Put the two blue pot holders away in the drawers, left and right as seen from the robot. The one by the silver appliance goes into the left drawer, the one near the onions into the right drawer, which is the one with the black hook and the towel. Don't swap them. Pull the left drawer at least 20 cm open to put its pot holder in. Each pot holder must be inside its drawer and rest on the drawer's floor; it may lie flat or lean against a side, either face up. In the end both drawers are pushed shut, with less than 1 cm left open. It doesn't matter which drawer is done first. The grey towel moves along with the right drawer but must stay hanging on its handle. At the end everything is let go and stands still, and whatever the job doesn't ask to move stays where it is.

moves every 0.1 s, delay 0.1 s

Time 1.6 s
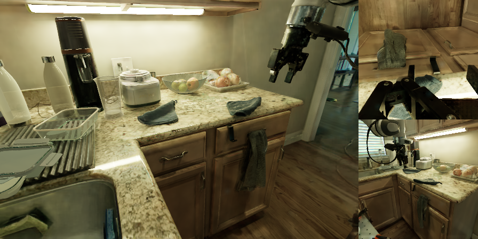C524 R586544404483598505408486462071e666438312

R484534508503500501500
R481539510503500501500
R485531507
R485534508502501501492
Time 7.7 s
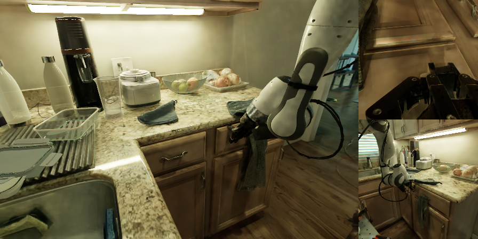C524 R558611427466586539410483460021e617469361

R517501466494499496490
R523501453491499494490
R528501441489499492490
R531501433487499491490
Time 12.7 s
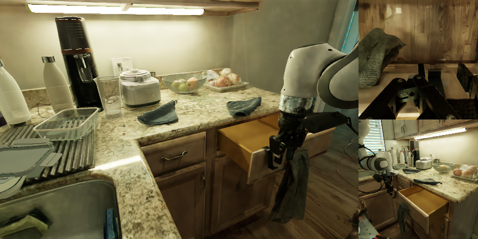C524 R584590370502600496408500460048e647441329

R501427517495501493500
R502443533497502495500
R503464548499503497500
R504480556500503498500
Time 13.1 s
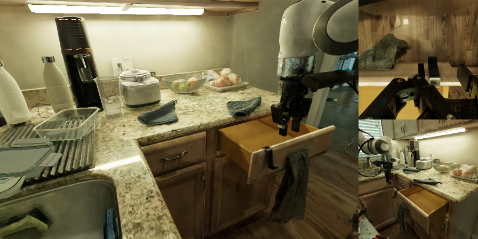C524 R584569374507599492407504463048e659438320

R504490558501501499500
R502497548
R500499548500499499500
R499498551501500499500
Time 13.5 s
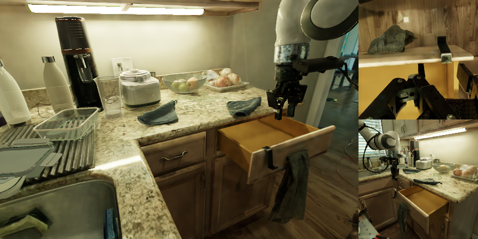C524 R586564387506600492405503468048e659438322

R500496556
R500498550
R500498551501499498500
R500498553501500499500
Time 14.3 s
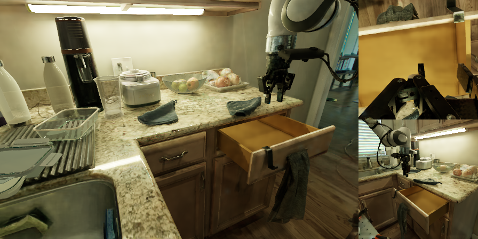C524 R588559409503600494404501473048e654440330

R502498558501500498500
R502500552
R502500553501499498500
R502500555501499498500
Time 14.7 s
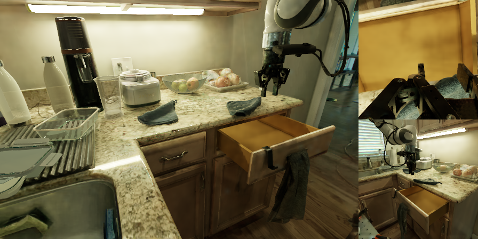C524 R588556422502600495403501477048e651441336

R502499559501500499500
R502501552
R502501553501499499500
R501501554501500499500
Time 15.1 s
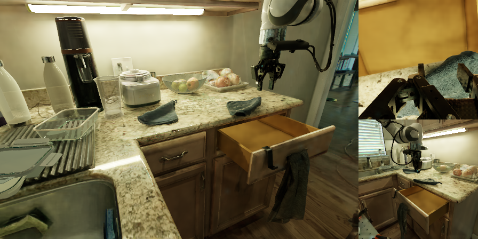C524 R590553434501600497402501480048e648443341

R501501557
R501502551500500499500
R500504548500499499504
R499505543500499500500
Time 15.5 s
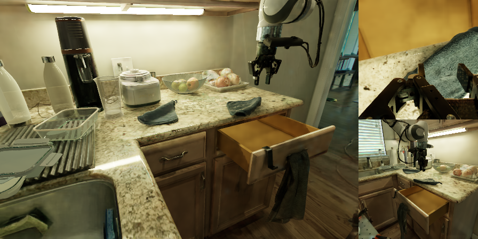C524 R591550446501600499402501482048e646445346

R499506539
R499506535500499500500
R499507532
R499507528
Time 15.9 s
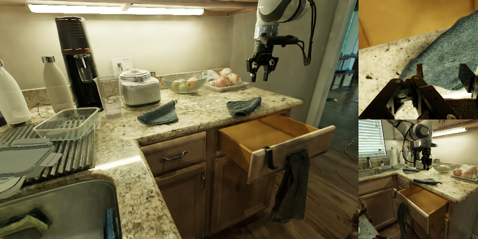C524 R591548453500600499401500484052e644448351

R499508526
R499508524
R500509524500498499500
R500509523
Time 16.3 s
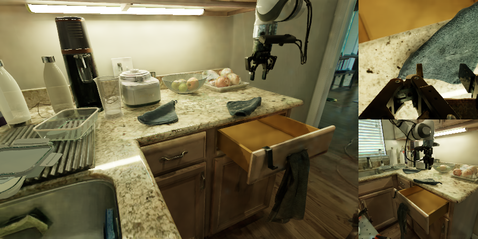C524 R591547456500600500401500484052e643449353

R500509521
R500510518
R499510516
R499511514
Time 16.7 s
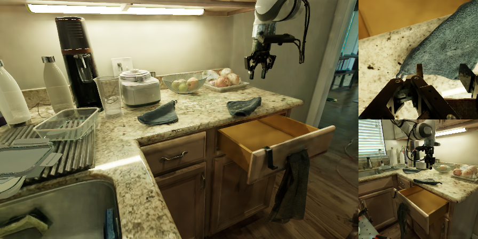C524 R591547458500600500401500485052e643450354

R500511513
R500511513
R500511513
R500510511
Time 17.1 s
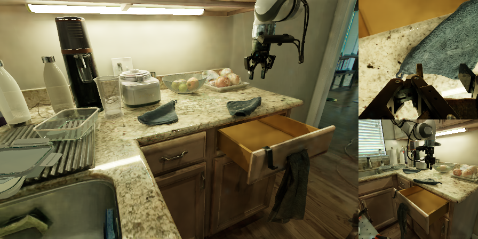C524 R591548459500600500401500484052e642450355

R499508508
R499504504
hold
R499497499
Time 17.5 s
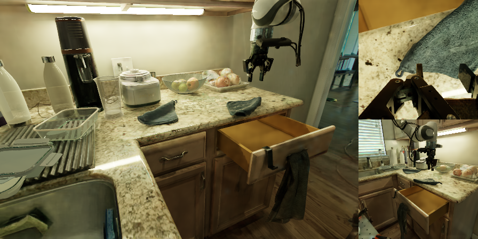C524 R591551462501600499402501482052e641452358

R500497498
R500498497
R501499497
R501499497
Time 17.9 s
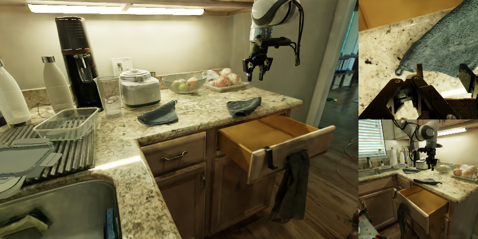C524 R590550462501600499402501482052e641452358

R501499497
R501499497
R501499497
R501499497
R501514499500502500500
R501529500
R501539501
R499548506501503501500
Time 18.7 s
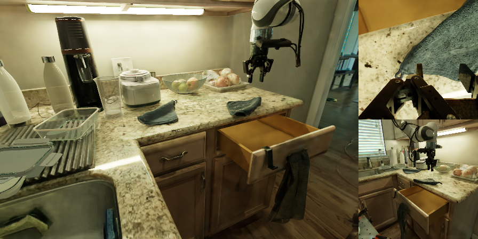C524 R591554460501600498401501483052e640453358

R498554509502504501500
R498551511502504501500
R498546511502503500500
R497539510502503500500
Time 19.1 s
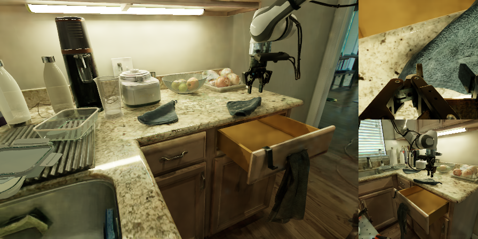C524 R592568461501600497401501485052e638456362

R497532510503502501500
R497528509503502501500
R497520508503502501460
R497514507502502501460
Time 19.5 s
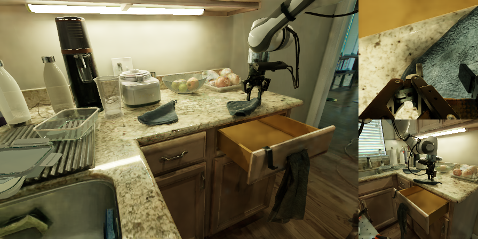C524 R592575462501600497401501485050e636458364

R496509506502502501460
R496508506502502501460
R494508505502501501470
R496508505502501501479
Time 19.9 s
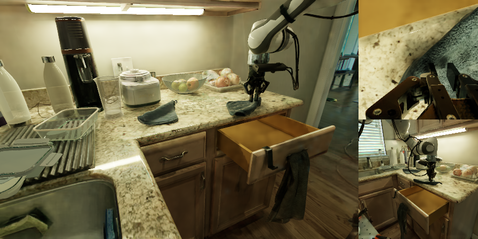C524 R591575462501600498401500485011e636459364

R500509505502502500489
R501508505501502500491
R501506505501501500491
R501505504501501500491
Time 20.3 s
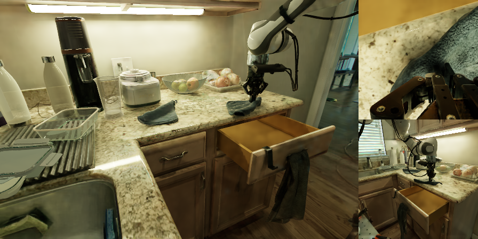C524 R590576462500600498401500486010e636459365

R501505504
R501505504
R501505504
R501505504
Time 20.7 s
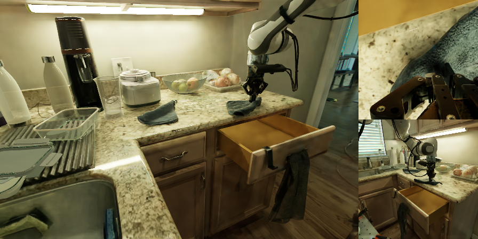C524 R590576462500600499401500487010e636459365

R501485503
R501465503
R502447496501499500491
R503433487500497499491
R505427471499495498491
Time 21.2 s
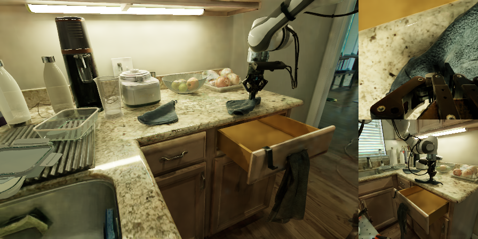C524 R590569464499600501401499487009e638456362

R506426459498494498491
R507430449498493498491
R509434443498492498491
R509452452499493498491
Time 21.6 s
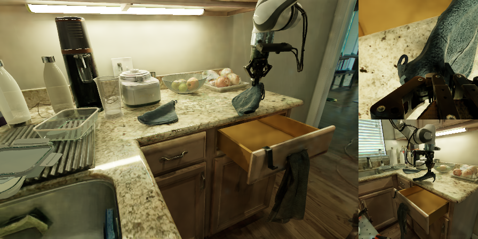C524 R590551456499600500402499483009e642450354

R509469465499495498491
R509483476499497498491
R509491483498497498491
R507493486498497498491
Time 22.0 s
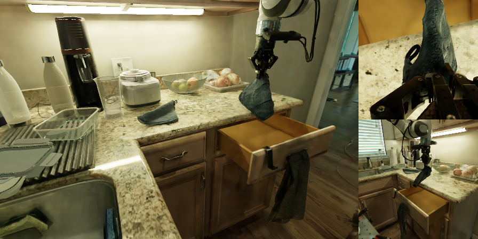C524 R591545450499600500402499481009e646446347

R506491488499497498491
R505489490499497498491
R503490492
R502493495
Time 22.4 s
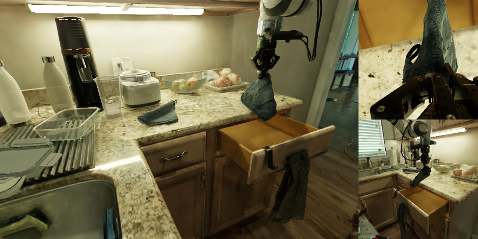C524 R592544448500600500402500479009e647445346

R501498498
hold
R500503501
R500503502
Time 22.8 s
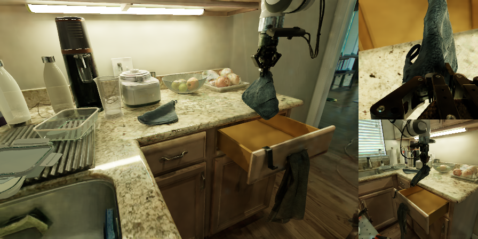C524 R593542447501600499402500478009e648444345

R499502503
R499501503
R499501503
R499501503
R499501503
R499501503
R498501503
R498501503
R498500503
R498500503
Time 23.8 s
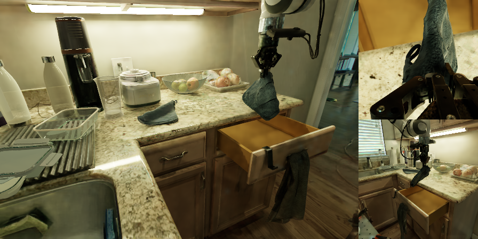C524 R593543446501600499402501478009e648444345

R498499503
R498499503
R499499502
hold
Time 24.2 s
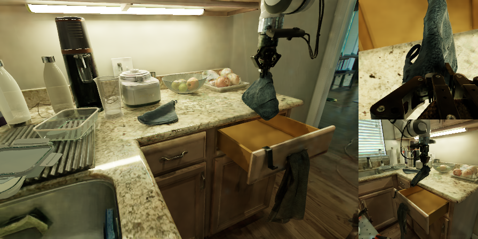C524 R592543447501600499402501478009e647445345

hold
hold
R501505486501504501491
R501509472503507502491
R503513457504510503491
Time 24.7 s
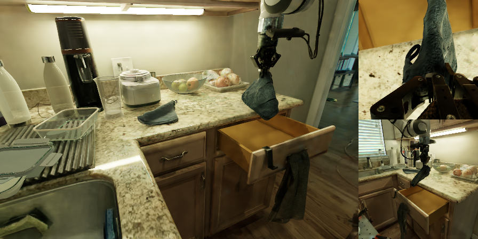C524 R592544447500600500402500479009e648444344

R505511455504510502491
R508511449504510502491
R510513447504510503491
R510516445505511503491
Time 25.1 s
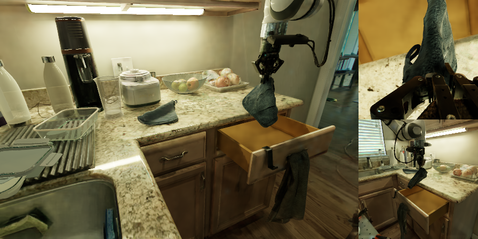C524 R591549437498600503401499487009e651442339

R511525449504510502491
R511532453504509502491
R510534459503507502491
R510539467502505501491
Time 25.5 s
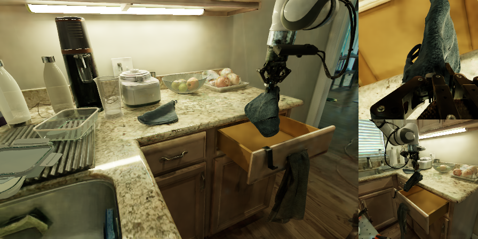C524 R593557426497600506400497494009e654440333

R509542473501504501491
R507545478501503501491
R505534483501503500491
R510534491501503500491
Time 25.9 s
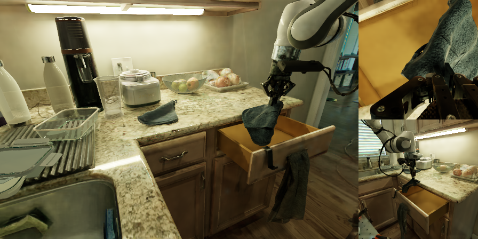C524 R595569421496600507400497494009e653440334

R516534499500503500491
R520532502500503500491
R528530510
R535528515
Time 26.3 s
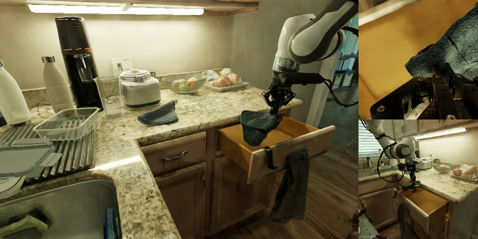C524 R599578422497600508400497496009e650442338

R538526518
R540526520
R539526520
R538525521
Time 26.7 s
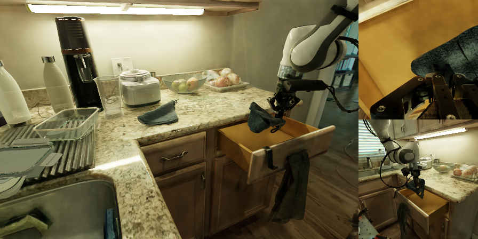C524 R609586428498600507400498496009e649444344

R537526523
R537526525
R535526525
R533527524
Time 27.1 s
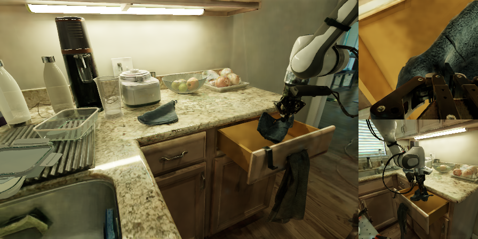C524 R621593435498600508400498496009e648447351

R532528523
R528526521
R508524507
R488521493
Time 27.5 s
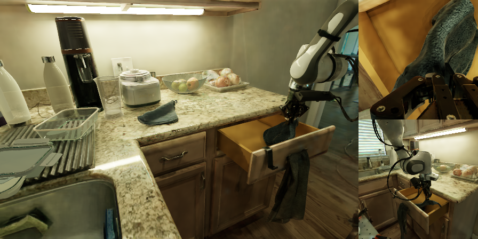C524 R630600442498600508400499496009e647451359

R472520481
R465519474
R474513478500503502491
R478513477500504502491
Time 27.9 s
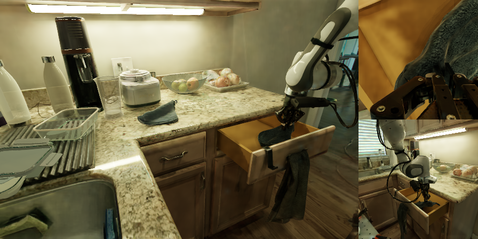C524 R623605439498600507400498493009e644454362

R483512478500504502491
R485513478500504502491
R489510481500505501491
R490510483500505501491
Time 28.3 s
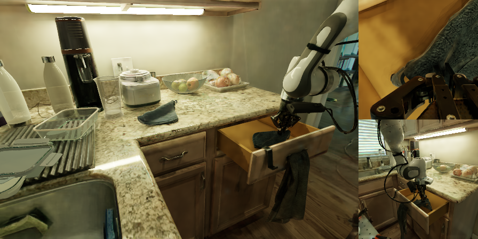C524 R617609434497600508400498493009e641455362

R491509484500505501491
R492509484499504501491
R493509484499504501491
R494509485499504502491
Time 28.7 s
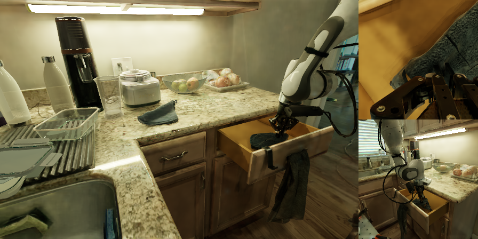C524 R615611433497600508400498493009e639456363

R493509485499504502491
R493510484499504501491
R494509484499504501491
R495508485499504501539
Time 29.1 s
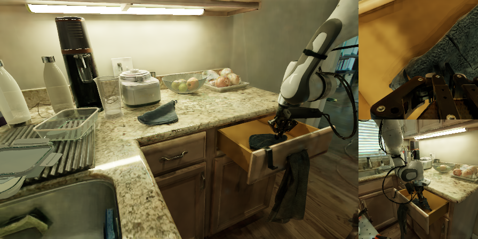C524 R614612432497600508400498493009e638457363

R496507485499504501539
R496507485499505501539
R496506486499505501535
R498503488499505501526
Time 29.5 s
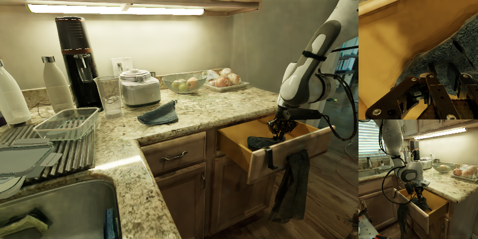C524 R613614430497600508400498494031e637457364

R498501491500503501517
R500499495500502501508
R501498497
R502498499
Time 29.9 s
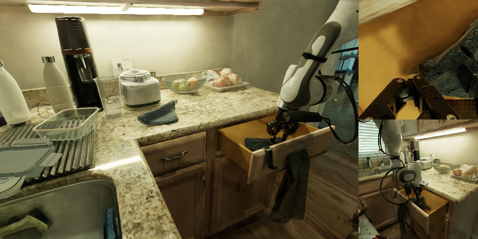C524 R612615428497600508400497497048e637458364

R502497500
R501497501
R501497501
R501497501
R501497501
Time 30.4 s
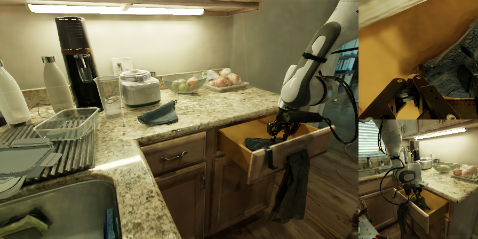C524 R612615428497600508400497497048e637458364

R501497500
R500498500
hold
hold
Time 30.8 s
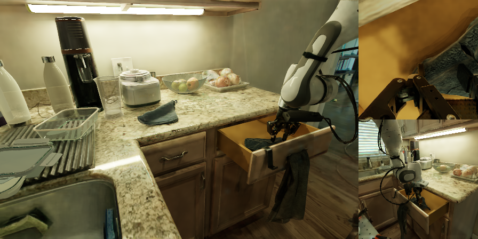C524 R612614429496600508400496498048e638457364

hold
hold
hold
hold
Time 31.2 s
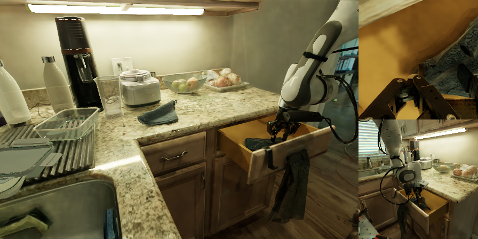C524 R612614428496600508400496498048e638457363

hold
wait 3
R501476496
R501453493499498500500
R497435481497493498500
